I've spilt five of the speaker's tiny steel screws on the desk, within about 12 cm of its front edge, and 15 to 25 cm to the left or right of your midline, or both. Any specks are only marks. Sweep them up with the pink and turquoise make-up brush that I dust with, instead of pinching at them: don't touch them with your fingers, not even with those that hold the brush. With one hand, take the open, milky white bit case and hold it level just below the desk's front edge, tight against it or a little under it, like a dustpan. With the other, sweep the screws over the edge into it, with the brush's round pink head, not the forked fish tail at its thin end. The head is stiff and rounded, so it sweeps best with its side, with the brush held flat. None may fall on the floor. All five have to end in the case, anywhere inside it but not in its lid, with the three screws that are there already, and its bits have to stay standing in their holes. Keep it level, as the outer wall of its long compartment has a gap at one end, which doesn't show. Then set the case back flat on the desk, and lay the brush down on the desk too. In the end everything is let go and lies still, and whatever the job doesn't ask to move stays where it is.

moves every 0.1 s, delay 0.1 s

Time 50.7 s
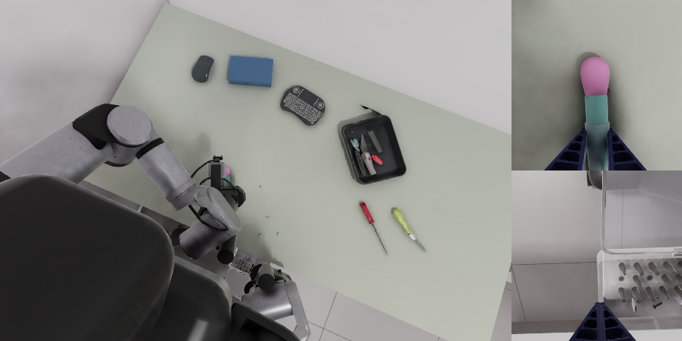C580 R509736211500600500408500539002e522636150 L476721277502587548600497501018e434636290

L510498499500508500490
L510500500501507500490
L511502501501507500490
L512502501501507500490
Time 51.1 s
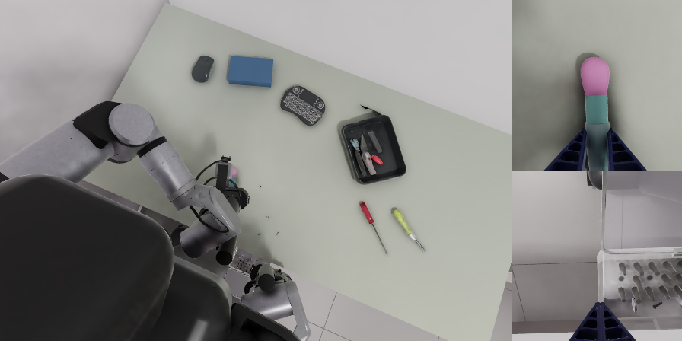C580 R509736211500600500408500539002e522636150 L480721276507588548599497490018e436633291

L511501500500508499490
L510500498500509499490
L508499496500511500490e496502502
L508498496500513500490e493504503
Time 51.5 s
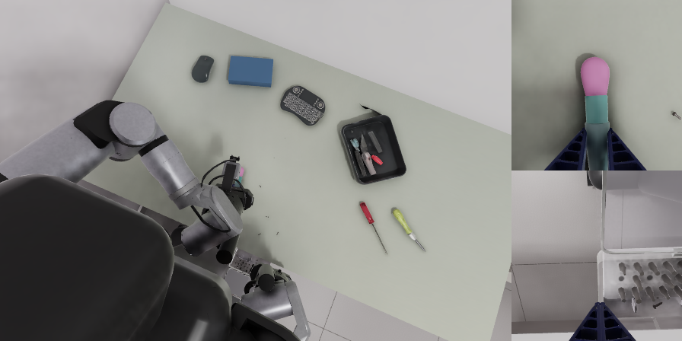C580 R509736211500600500408500539002e522636150 L484721276514587547597497478018e437632291

L508499498500513500490
L509500499500513501490
L508500499501514501490
L508500499501513501490e492505503
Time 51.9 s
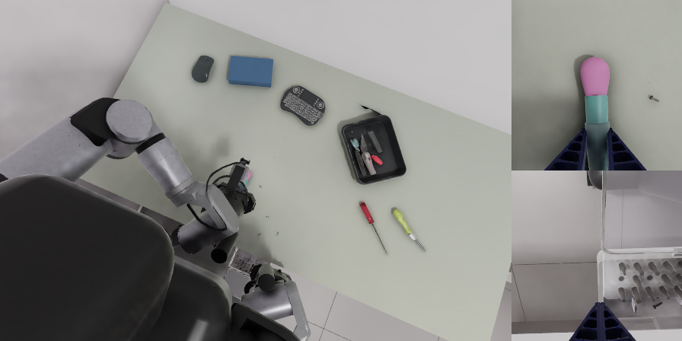C580 R509736211500600500408500539002e522636150 L488721275522588543591497459018e435632292

L508500497501513501490e489509502
L507501497500512500490
L507501496500513500490
L506501496501514501490
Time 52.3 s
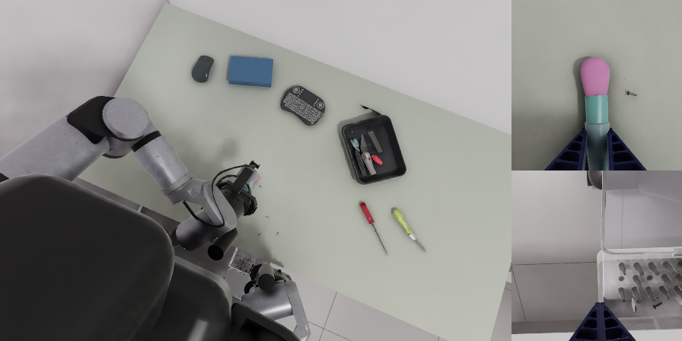C580 R509736211500600500408500539002e522636150 L491721274529587539581499442018e432633293

L506501495501514501490e492505502
L505501494501514501490e489508502
L504500494500513501490
L504500494500514501490
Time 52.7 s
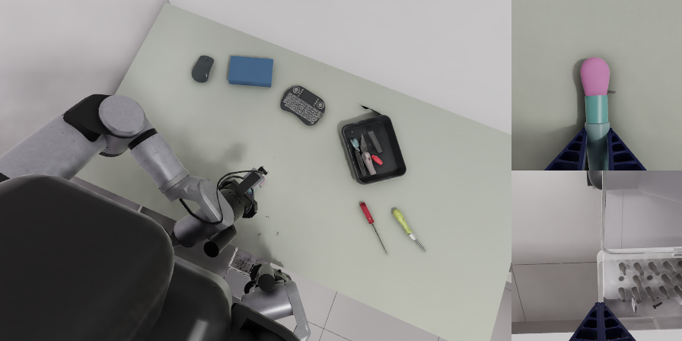C580 R509736211500600500408500539002e522636150 L494721272536587533567501426018e430633295

L503500495501515500490
L503500496501516500490e489503505
L503500496501515501490e487505504
L503501495500513500490
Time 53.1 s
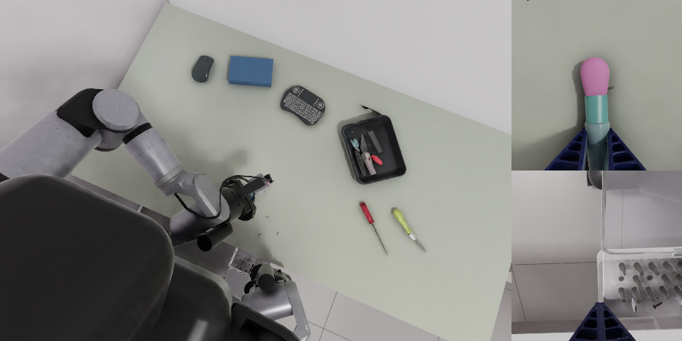C580 R508736211500600500408500539002e522636150 L496721270542587525549502413018e428632297

L503502497500509500490
L502502498500509500490
L501502496500512500490e491502504
L499502498501509501490e490505502
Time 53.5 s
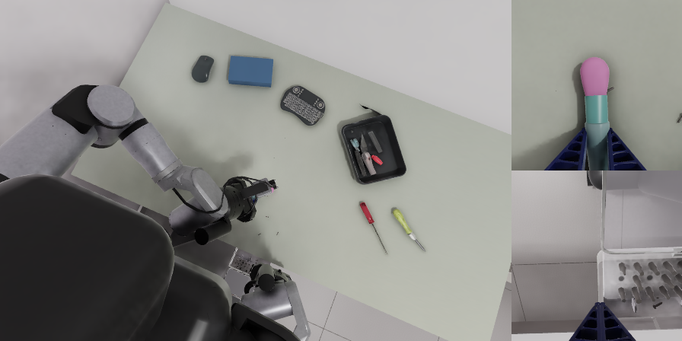C580 R508736211500600500408500539002e522636150 L498721268546587518533501406018e426631298

L498502498500503501490
L498502499
L498502500
L497501500
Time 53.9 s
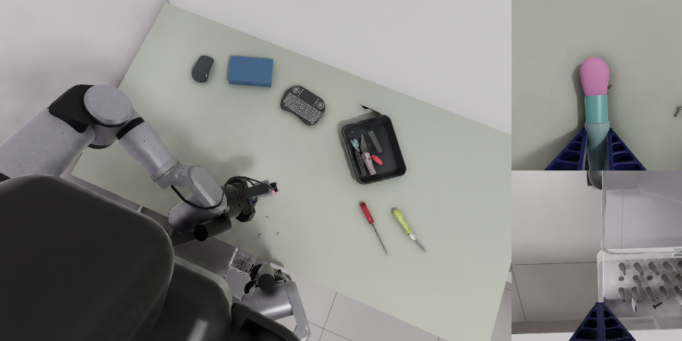C580 R508736211500600500408500539002e522636150 L498721267547587515528502404018e424632299

L500500500
hold
hold
hold
hold
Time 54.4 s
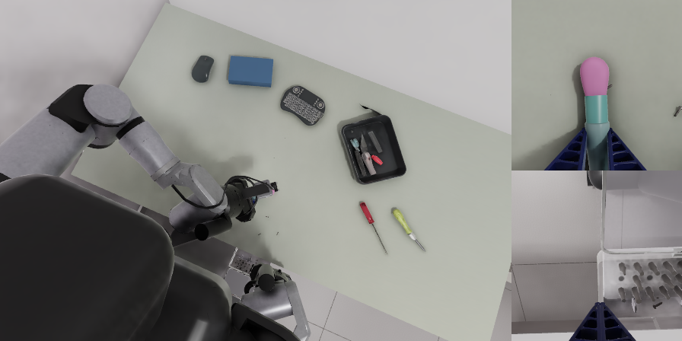C580 R508736211500600500408500539002e522636150 L498721267546587515528502404018e424632299

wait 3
L500500498499504499490
L501500496498507499490
L501501495499511500490
L502501492500514500490
L501501493500515500490e494500503
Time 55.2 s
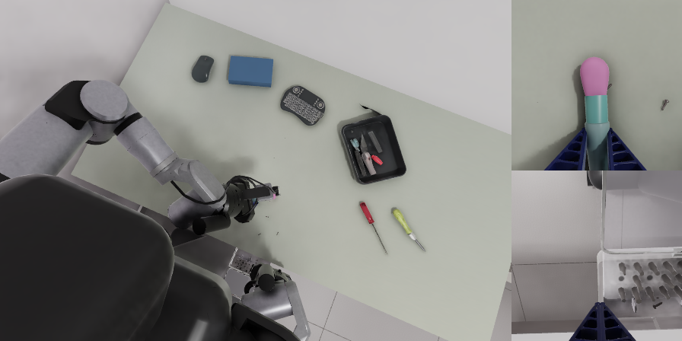C580 R508736211500600500408500539002e522636150 L499721265548587507515500401018e424630300

L500501492500515500490e493501502
L500501491499514500490
L499501490500515500490
L498501494501515500490
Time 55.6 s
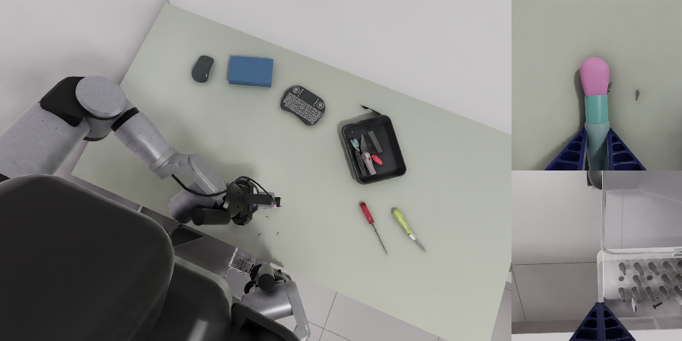C580 R508736211500600500408500539002e522636150 L500721261549587496492500400018e423628302

L498501492500515501490e499497502
L498501493500515501490e498499502
L498501491499514500490
L497501493500511500490
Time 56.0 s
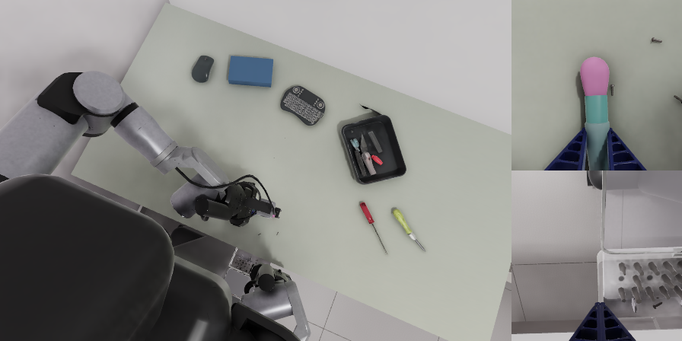C580 R508736211500600500408500539002e522636150 L499721257547587484469500405018e424626303

L496502495501508500490
L495502491500505500490e495508498
L494502489e492515497
L493502488
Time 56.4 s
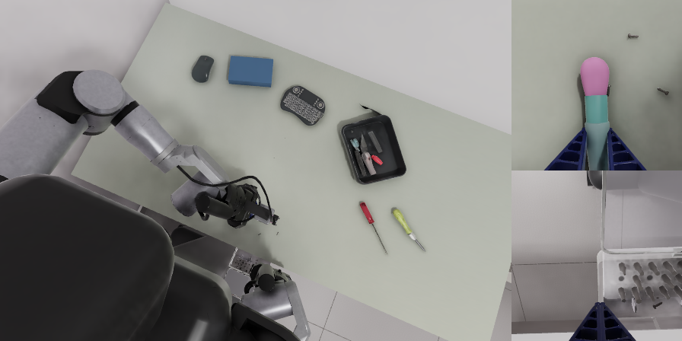C580 R508736211500600500408500539002e522636150 L499721254545587480459501409018e424626303

L493501490
L493501492
L495501494
L497502495e495510497
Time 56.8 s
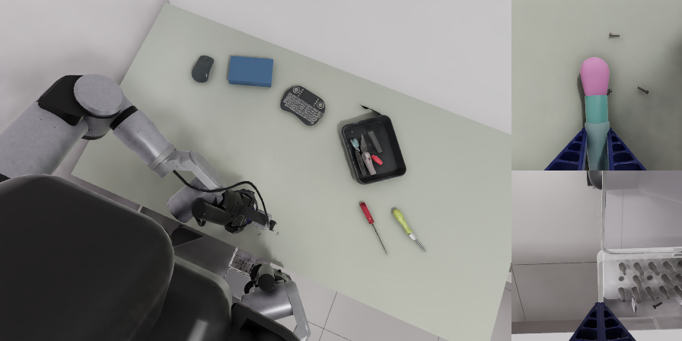C580 R508736211500600500408500539002e522636150 L497721251545587480459500409018e422629302

L497502494e494512496
L496501493
L495501494
L495501495
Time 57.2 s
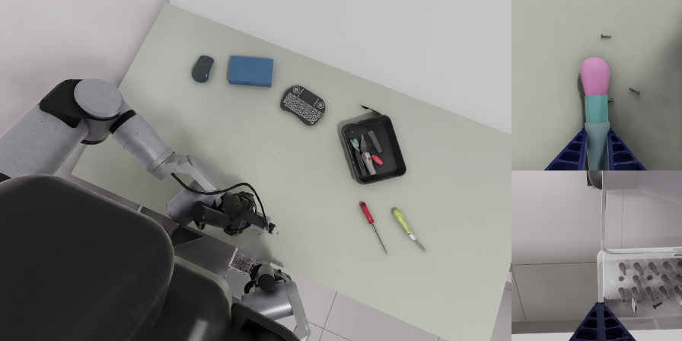C580 R508736211500600500408500539002e522636150 L496721249545587480459500409018e421631301

L497501497
L498501498
L499501499
L499502499
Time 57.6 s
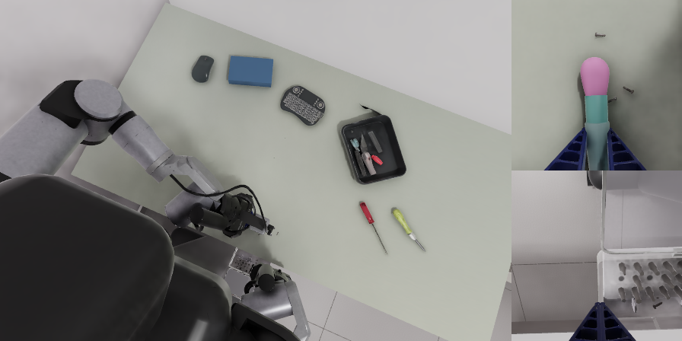C580 R508736211500600500408500539002e522636150 L496721248545587480459500409018e421632301

L500500500
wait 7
R500500502 L500498500
R500500504 L500496501
R500500505 L501494500
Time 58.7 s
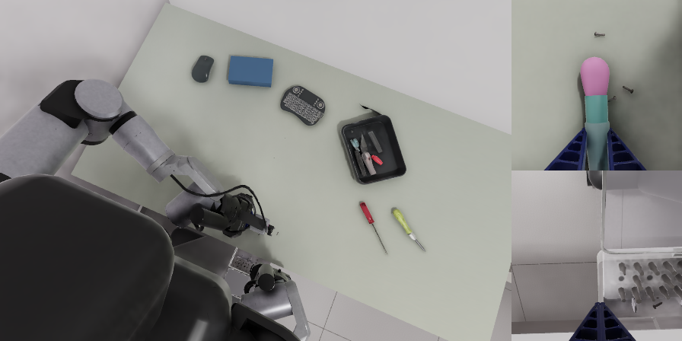C580 R508736211500600500408500539002e522637150 L495721248545587480459500409018e421631301

R500500503 L501495501
L502497502
L502498505
L503498506e495502501
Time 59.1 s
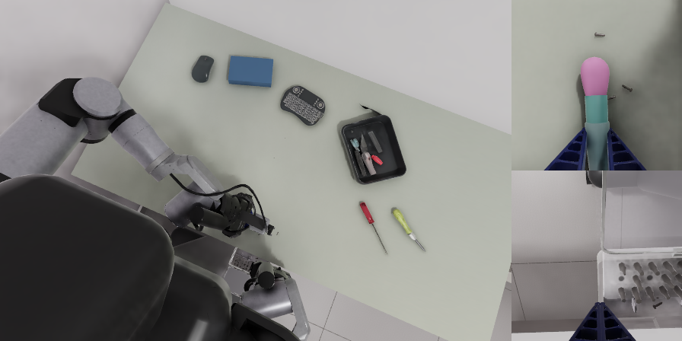C580 R508736212500600500408500540002e522637150 L495720248544587480459500409018e421631301

L502499505e495504500
L502500503
L502500505
L503499506
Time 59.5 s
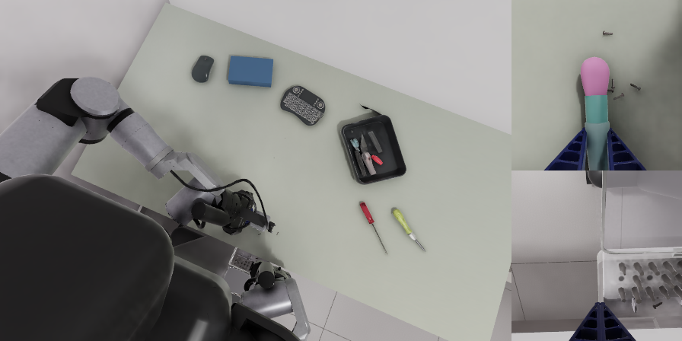C580 R508736212500600500408500539002e522637150 L496720250544587480459500409018e420631302

L503499505
L503500503
L502501504
L502501503
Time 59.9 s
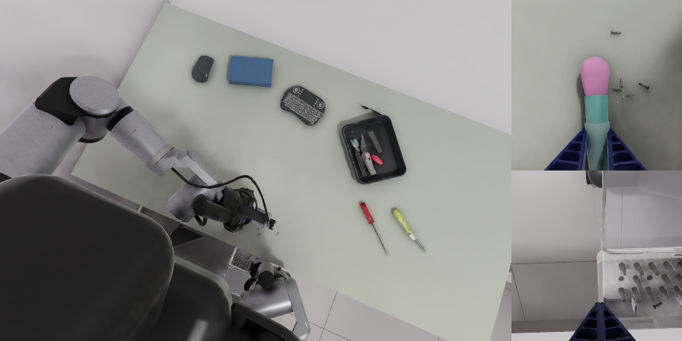C580 R508736212500600500408500539002e522637150 L496720252545587480459500409018e420631302

L501502502
hold
L501502500
L501502499
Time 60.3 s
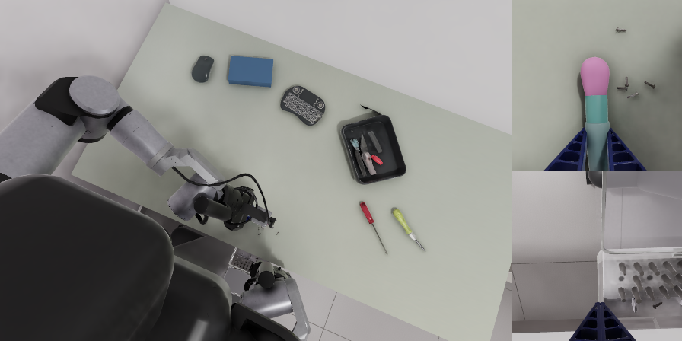C580 R508736212500600500408500539002e522637150 L496721253545587480459500409018e419631302

L500502499
L500500500
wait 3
L498501498500496500490
L497502496500493500490
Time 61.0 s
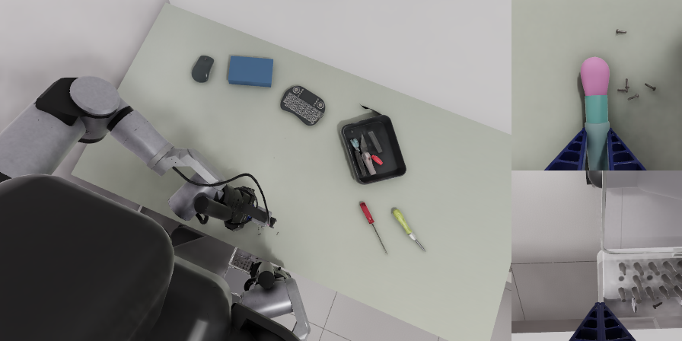C580 R508736212500600500408500539002e522637150 L497721253545587480460500408018e419631302

L495502492500493501490
L493502489500494501490
L492502485500497501490
L492502482
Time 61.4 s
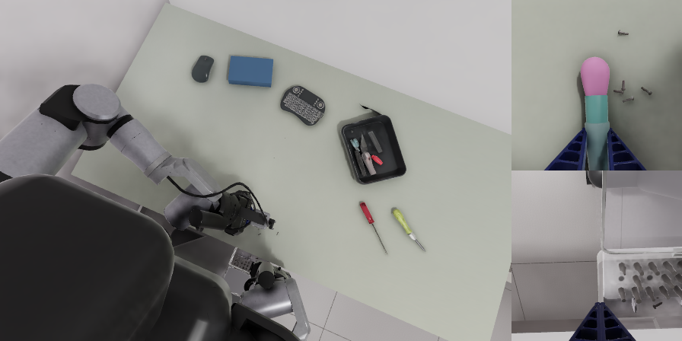C580 R508736212500600500408500539002e522637150 L496721250547587486469501405018e418635300

L492502481499503501490
L492502481499505501490
L491502482499508501490
L490502482500510501490e499504497
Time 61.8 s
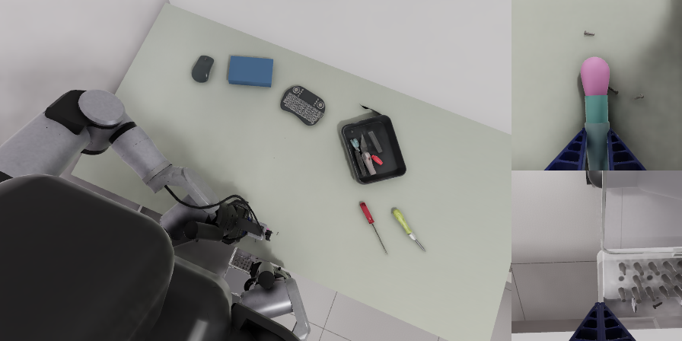C580 R508736212500600500408500539002e522637150 L494721244546587483464500407018e419637298

L490502484500510501490e498504498
L489502482499510501490
L489502484499511500490
L489502484499511501490
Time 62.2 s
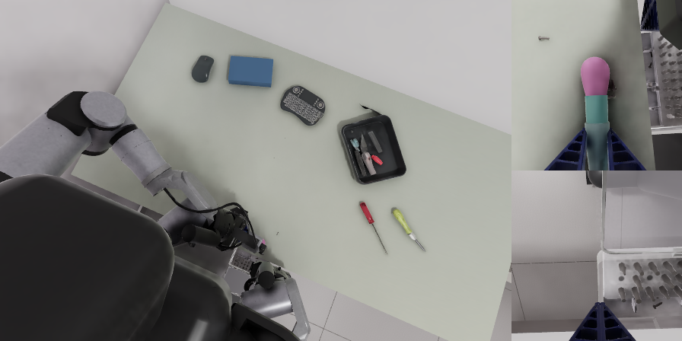C580 R508736212500600500408500539002e522637150 L491721237543587476450501413018e419637297

L490502488500508501490
L490502490500507501490e497505498
L490502490500508501490e495506498
L490502491500506501490
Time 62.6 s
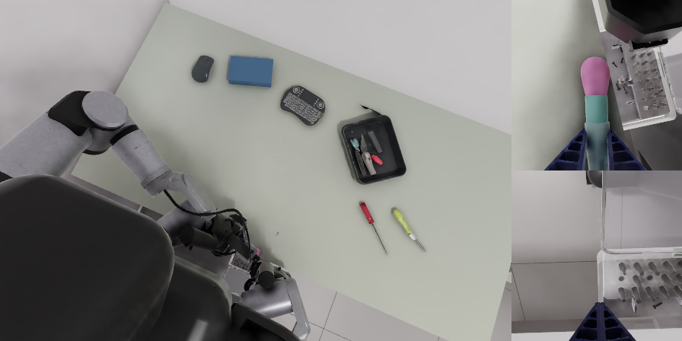C580 R508736212500600500408500539002e522637150 L487721232539587471439501421018e420637298

L491501492500506501490
L490500492500506501490
L495495496
L499490500500499500490e494502501
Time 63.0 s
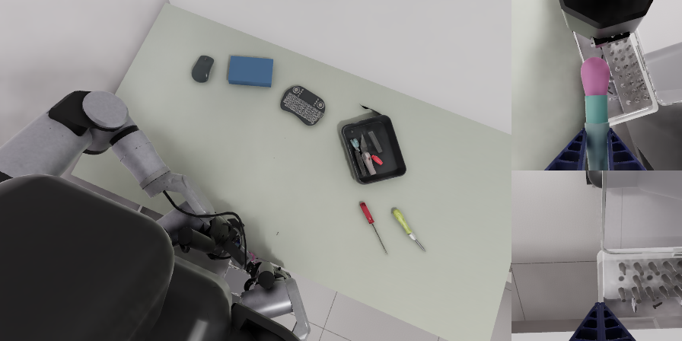C580 R508736212500600500408500539002e522637150 L484721229536588468433500426018e420637297

L509491509500492499490e490507499
L513496514499487499490
L518497523499487500490
L520496528498487501490
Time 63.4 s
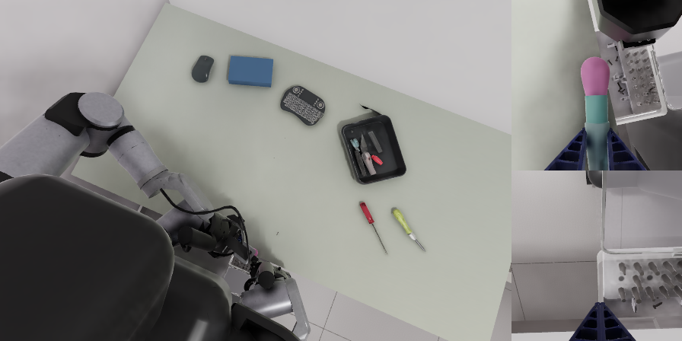C580 R508736212500600500408500539002e522637150 L487719234539588472442499418018e418638297

L518496523499490500490
L515496520499494500490
L513496519498495500490
L514495520498496500490e497497503
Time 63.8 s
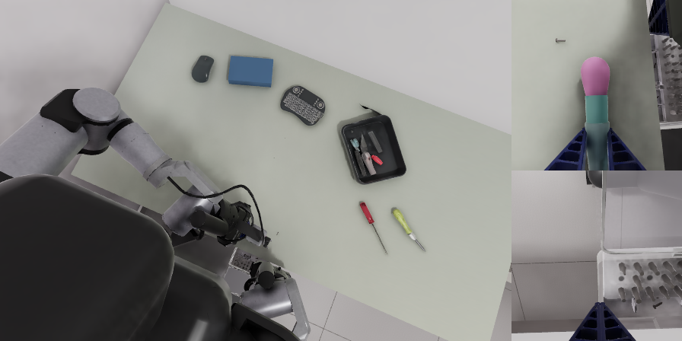C580 R508736212500600500408500539002e522637150 L493718242541588475453496412018e417637299

L510496515498497500490
L509497513499496500490
L505499507
L506498506
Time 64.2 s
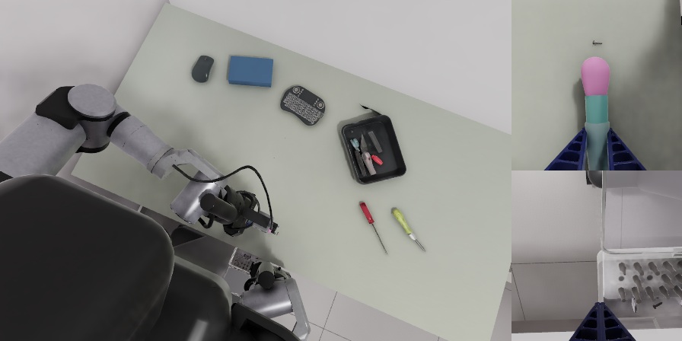C580 R508736212500600500408500539002e522637150 L496717248541588475457494410018e417636300

L506497505499499499490
L506497505
L504498506
L505498506500499500490
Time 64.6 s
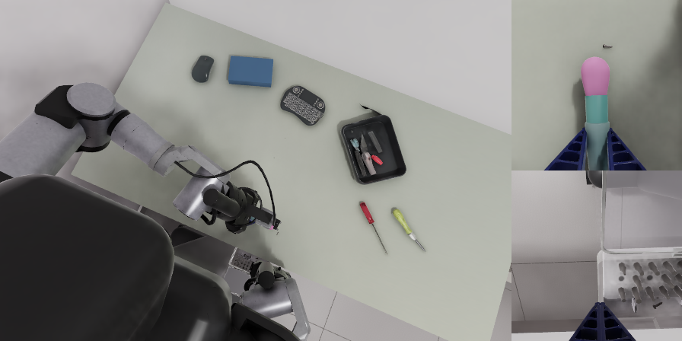C580 R508736212500600500408500539002e522637150 L498716250541587474458494410018e417635300

L505498506500498500490
L505498505
L504498503
L503498501
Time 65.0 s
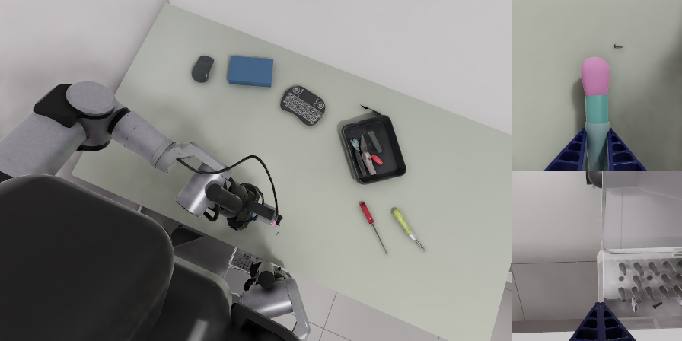C580 R508736212500600500408500539002e522637150 L499716252541588475459493409018e417635300

L502498499
L502498499
L502498499
L502498499
L502499500
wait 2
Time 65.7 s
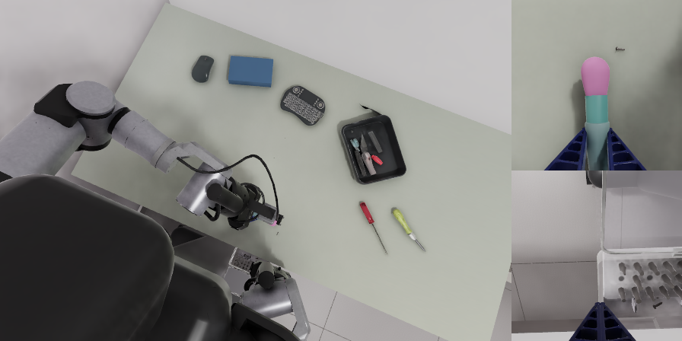C580 R508736212500600500408500539002e522637150 L499716252542587475459493409018e418635300

hold
R505500498 L509503495501499499490
R509500496 L518506490503499498490
R513500495 L519509488504500499490
R512500495 L517511491504499499490
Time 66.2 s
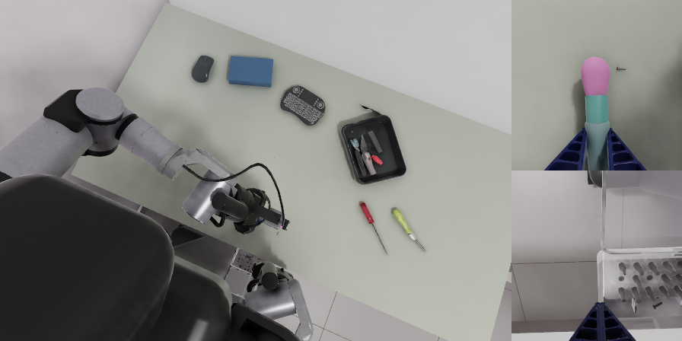C580 R510736211500600500408500539002e524636150 L505717250544587478460497409018e421636297

R513500495 L509513496
R513500495 L500514499
R513500495 L496509495
R512500495 L494503488
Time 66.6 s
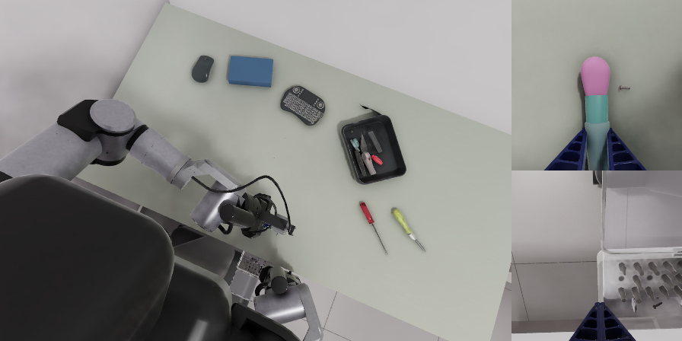C580 R515736210500600500408500539002e527633149 L508721248545587481461500408018e425639293

R508500497 L490503484
R503500498e496499497 L490502484
Re495501498 L490502483
L490502483
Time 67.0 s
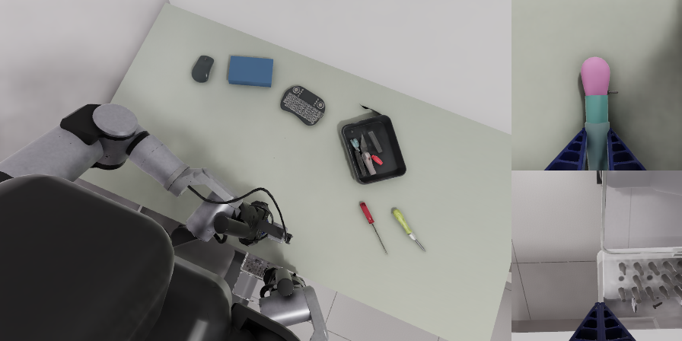C580 R518736209500600500408500539002e528631149 L506721242546587481461500408018e425641291

L490502483500503501490
L490503483500505501490
L490502484500507501490e499505496
L489502484500508501490e498504497
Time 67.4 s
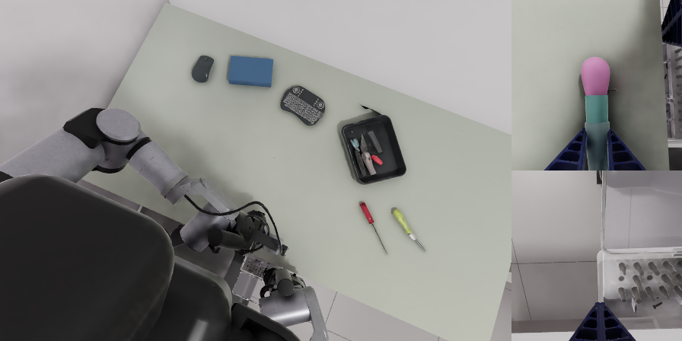C580 R518736208500600500408500539002e527631149 L503721236544587479456501410018e425643290

L488502485500509501490
L488502485500511501490
L489502488500509501490
L490502491500507501490
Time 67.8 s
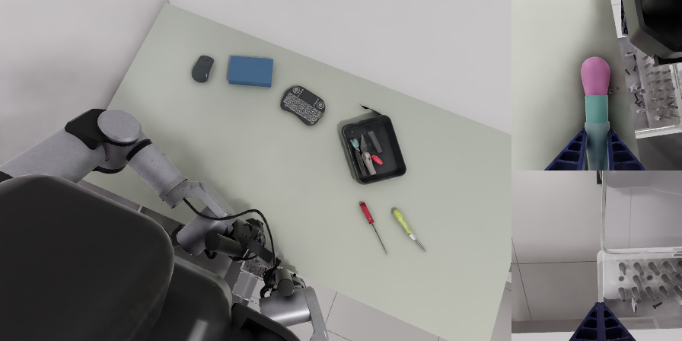C580 R518736208500600500408500539002e527631149 L500721230541587473444501417018e426643290

L490502491500507501490
L491502491500507501490
L490501491500507501490
L490500492500506501490e498502499
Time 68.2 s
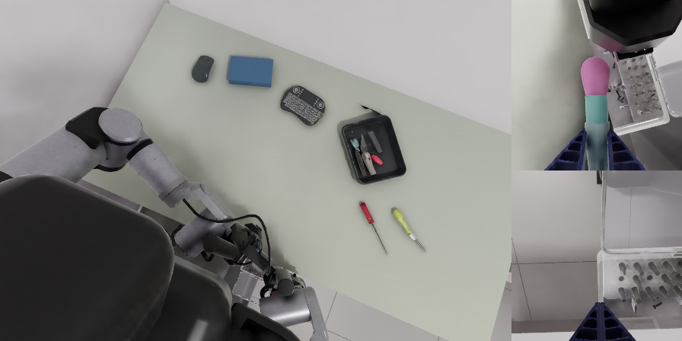C580 R518736208500600500408500539002e527631149 L497721226538587469436501423018e426642290

L495495497e496503500
L501490502499498500490
L508493512500490500490
L512498518500485500490
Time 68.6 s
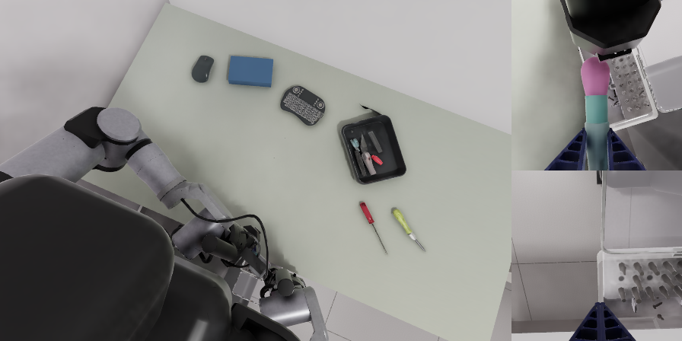C580 R518736208500600500408500539002e527631149 L496719226537587469436500424018e425642291

L509497526498488501490
L505496534497491503490
L505495536497492503490
L503494534496494502490
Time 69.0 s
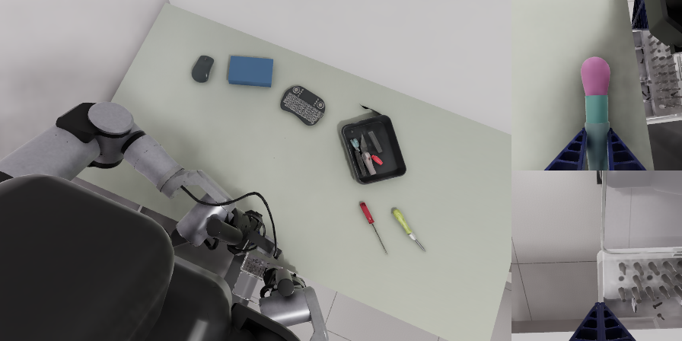C580 R518736208500600500408500539002e527631149 L500717237540587472449496414018e422641293

L500494535495495502490
L500494538495495502490
L501496524498497502490
L501496523498497502490
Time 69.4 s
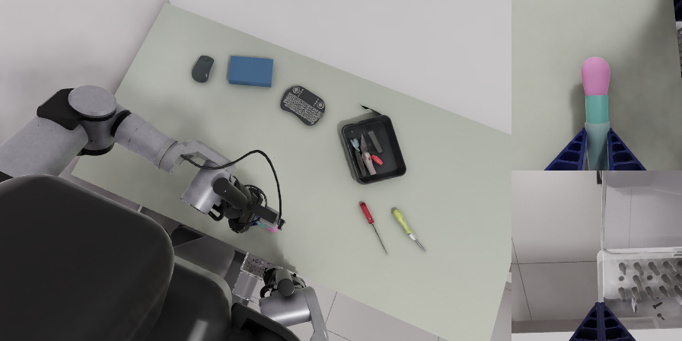C580 R518736208500600500408500539002e527631149 L500714250539587469454489412018e417636299

L499495522496497502490e491497505
L500496528498496501490e490498504
L499498519497498502490
L499499516498498502490
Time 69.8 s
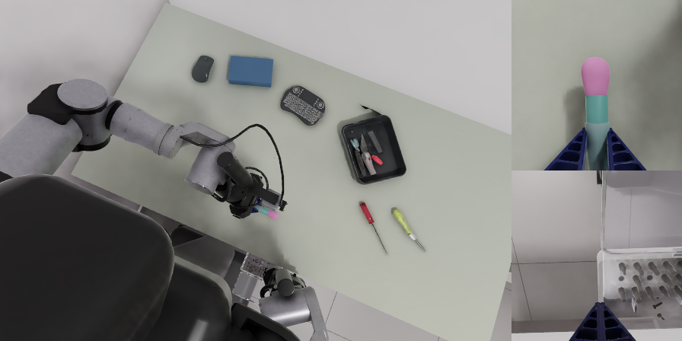C580 R518736208500600500408500539002e527631149 L500712258538586466457484411018e415635301

L499499511
L498499508499499501490
L499499508
L500499510499499501490
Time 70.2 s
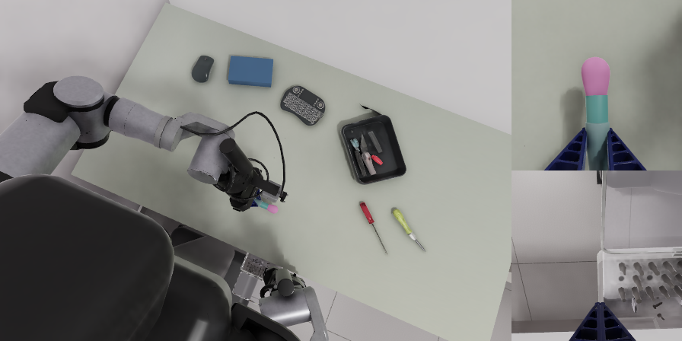C580 R518736208500600500408500539002e527631149 L500712262538586465459482411018e414634302

L499499508
L499500508499498501490
L498500507
L498499507
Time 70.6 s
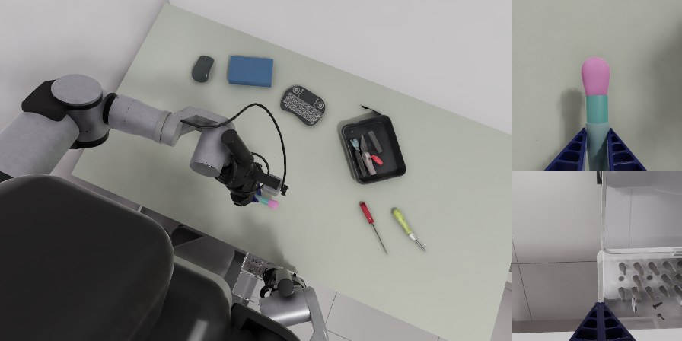C580 R518736208500600500408500539002e527631149 L500711265538586464460480410018e414633302

L499500506
L499500504
hold
hold
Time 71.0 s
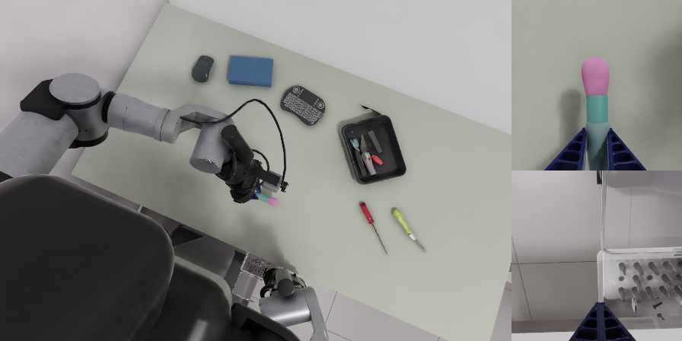C580 R518736208500600500408500539002e527631148 L500711267538586464461480410018e414633303

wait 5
R498500495 L500504499503500498490
R495500489 L500508499506501497490
R499493486 L498513496509502496490
R503486486 L499515496511502494490
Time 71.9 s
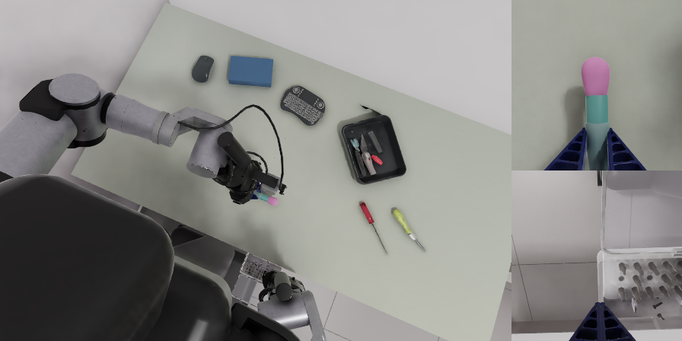C580 R517736205500600500408500539002e527629147 L500713267540587470460488409018e413633302

R511478490 L498515494508502495490
R515473493 L498515495505501497490
R518472495 L499513497
R518472495e508468494 L499511496
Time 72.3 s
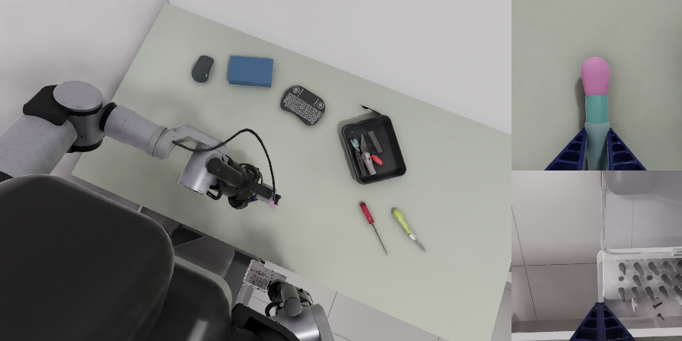C580 R521727201500600500408500539002e531618144 L500719267545587479458500409018e411637301

R518476503e509479499 L500507500
R520481513 L500503499
R519490525
R517497533
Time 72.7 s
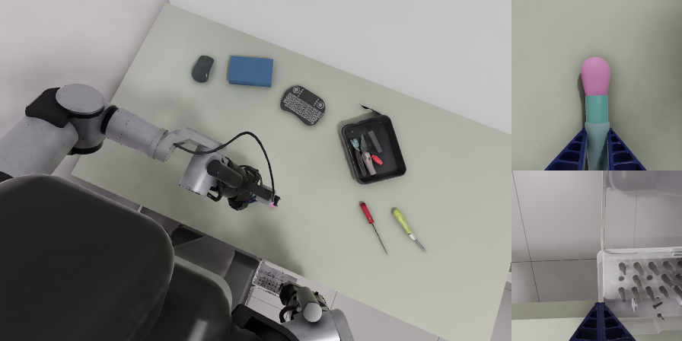C580 R528718203499600499408500540002e536611145 L500721266545587479458500409018e411638300

R512499525
R511500524
R512501528e509524518
R512500525e505519513
